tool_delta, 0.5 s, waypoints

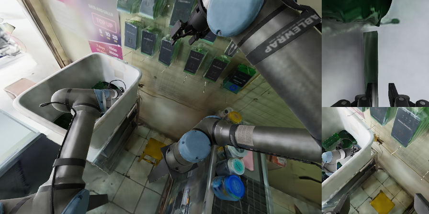R 129 227 515, -20 88 43, 92 2 40, 88. L -207 948 820, 32 65 69, 27 -76 59, 25. Camera 663, 15 80 59, 98 -19 0

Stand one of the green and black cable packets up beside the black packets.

L500500506514500500501
